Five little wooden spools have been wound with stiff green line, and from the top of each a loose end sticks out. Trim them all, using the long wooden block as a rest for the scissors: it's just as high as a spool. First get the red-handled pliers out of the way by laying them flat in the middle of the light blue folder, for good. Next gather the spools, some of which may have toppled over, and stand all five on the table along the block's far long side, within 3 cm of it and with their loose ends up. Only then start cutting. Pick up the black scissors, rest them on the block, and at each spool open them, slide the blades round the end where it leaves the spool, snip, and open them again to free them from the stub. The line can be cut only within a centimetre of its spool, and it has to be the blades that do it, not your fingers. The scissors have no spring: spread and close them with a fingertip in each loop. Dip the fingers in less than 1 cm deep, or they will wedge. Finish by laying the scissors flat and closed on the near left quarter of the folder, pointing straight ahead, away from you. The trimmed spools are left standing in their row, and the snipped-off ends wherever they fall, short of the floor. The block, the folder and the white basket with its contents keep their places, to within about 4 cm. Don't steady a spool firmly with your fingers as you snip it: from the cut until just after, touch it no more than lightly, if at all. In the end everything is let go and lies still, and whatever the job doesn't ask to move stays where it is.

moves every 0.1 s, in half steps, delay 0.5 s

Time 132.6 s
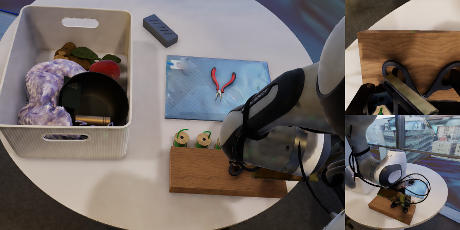C556 R574706348500600500400500501072e558546287

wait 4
R499496497500500500489
R499496497500500500489
R499494497500500500479
R497496497499500502488
R497494497499500502480
R496496494497500501488
R496498494497500501460
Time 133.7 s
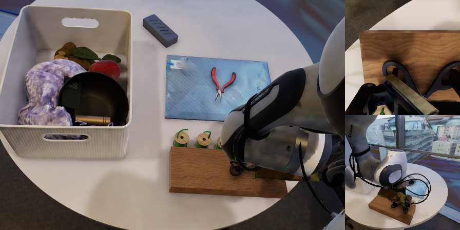C556 R575705348500600500400500501061e558546287

R494498493497500501460
R494498493497500501460
R494498493497500501467
R497498492497502501471
R497498492497502501471
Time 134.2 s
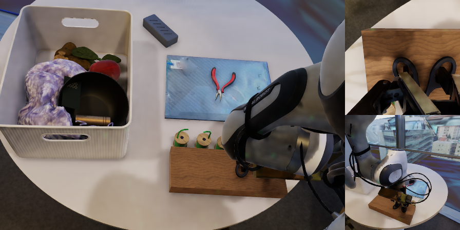C556 R575705348500600501400500501040e558546286

R497498492497502501471
R497498492
R496500494
R497500497
hold
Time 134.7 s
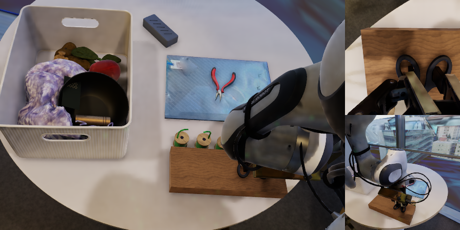C556 R575705348500600501400500501030e558545286

hold
hold
hold
hold
R497506501500500500514
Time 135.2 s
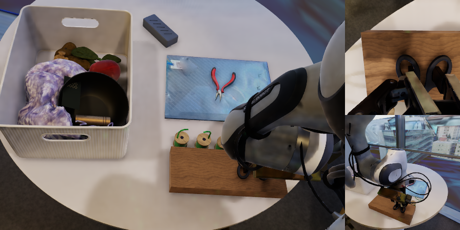C556 R575704347500600500400500501030e558545286

R497512501500500500506
R499516502500500500506
R498520504
R499522506502500501507
R499526506502500501507
